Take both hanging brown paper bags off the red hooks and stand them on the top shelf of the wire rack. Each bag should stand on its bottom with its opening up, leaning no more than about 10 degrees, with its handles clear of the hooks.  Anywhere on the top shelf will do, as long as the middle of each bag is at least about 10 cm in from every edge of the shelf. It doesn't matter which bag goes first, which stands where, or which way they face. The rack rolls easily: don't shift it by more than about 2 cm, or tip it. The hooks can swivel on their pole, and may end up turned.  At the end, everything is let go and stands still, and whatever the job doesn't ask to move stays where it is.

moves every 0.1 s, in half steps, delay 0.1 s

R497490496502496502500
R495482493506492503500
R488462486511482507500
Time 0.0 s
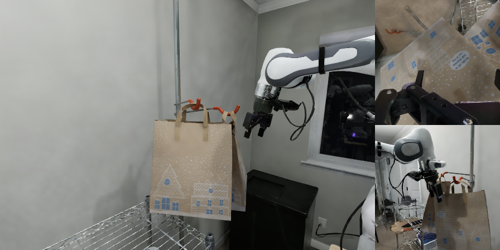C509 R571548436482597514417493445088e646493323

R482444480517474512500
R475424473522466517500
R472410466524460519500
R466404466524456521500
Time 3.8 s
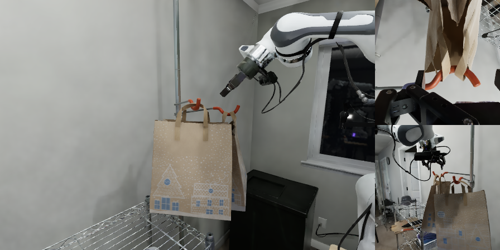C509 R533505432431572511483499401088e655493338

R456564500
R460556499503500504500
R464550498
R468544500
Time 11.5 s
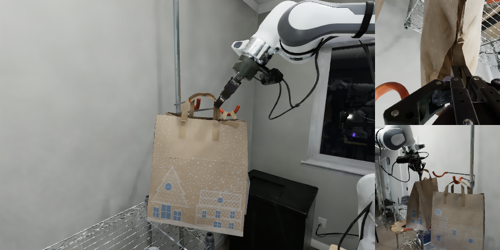C509 R525511401442580511482500402008e658496329

R410502448502522498493
R394502442502528496493
R383500439502532496493
R371498435500534496493
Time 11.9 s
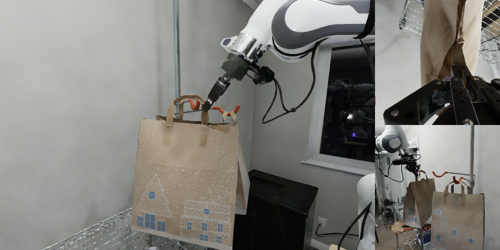C509 R513512389445582516472501404008e653494328

R361494434500536496493
R355492435500536496493
R353490435499536496493
R351496433497534496493
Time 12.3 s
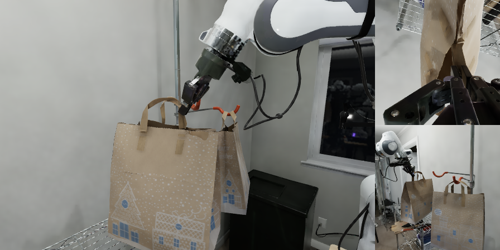C509 R495513375451583527457503410008e640491327

R356500430495534495493
R358508428493534495493
R360514426493534495493
R368518429490530497493
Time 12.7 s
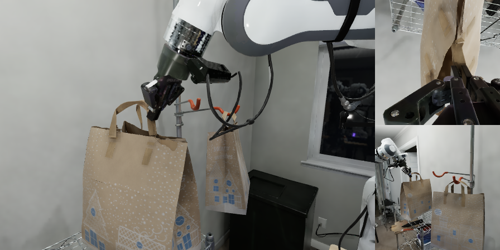C509 R477515361458584535442506418008e622488333

R373520434488528499493
R386522445486524498493
R395524451486520496493
R408528462486516496493
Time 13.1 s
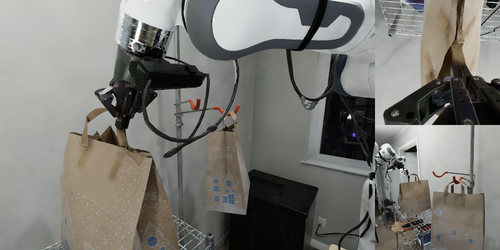C509 R462518351464584541432506427008e603491343

R417530469486514496493
R429534487488510497493
R437536500490508497493
R446538515492504497493
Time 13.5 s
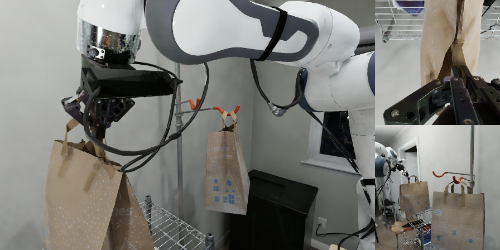C509 R452523347467585541427505432008e587497348

R452538526494502497493
R460536531
R464532530
R471520519
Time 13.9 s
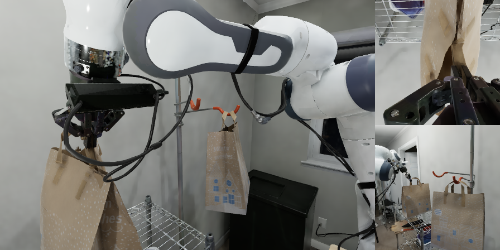C509 R446528350469587540425504434008e581501350

R477510509
R484504502
R486500498
R488500500
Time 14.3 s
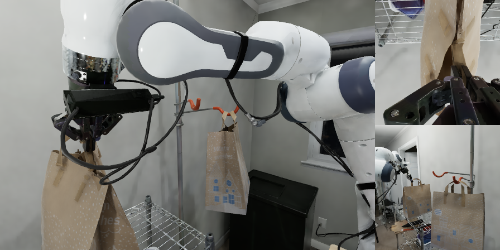C509 R444530352470587539425504434008e579502351

R488500500
R488502502
R492504501
R494502501
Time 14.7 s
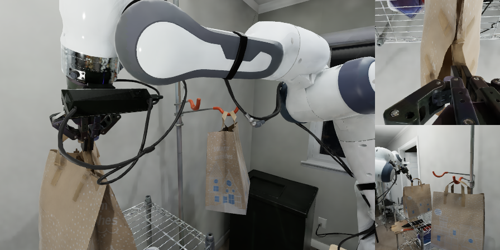C509 R443530352469587539425503434008e578502350

hold
hold
hold
hold
